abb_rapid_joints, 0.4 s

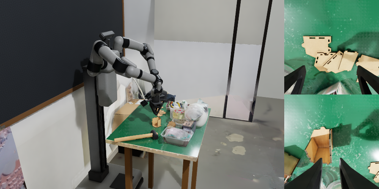R joints -70 26 -83 -83 -84 -62 -19, 400 -78 92, 2 0 -100, -66 75 -1, 25. L joints -64 48 -89 -110 -20 18 -59, 359 115 73, 0 1 -100, -76 65 0, 76. Camera 873 -1652 832, -32 88 -34, 94 34 0
T_ROB_R: MoveAbsJ [-70.4,26.4,-83.4,-82.9,-83.5,-62.2,-18.9], vmax, fine, tool0;
T_ROB_R: g_MoveTo 25.5;
T_ROB_L: MoveAbsJ [-63.9,48.4,-88.5,-110.2,-20.2,17.9,-59.2], vmax, fine, tool0;
T_ROB_L: g_MoveTo 76.2;

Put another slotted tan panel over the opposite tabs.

T_ROB_R: MoveAbsJ [-72.0,29.4,-84.4,-84.8,-75.8,-60.7,-24.5], vmax, fine, tool0;
T_ROB_R: g_MoveTo 26.5;
T_ROB_L: MoveAbsJ [-62.0,43.7,-87.0,-106.6,-20.3,18.8,-60.4], vmax, fine, tool0;
T_ROB_L: g_MoveTo 76.8;
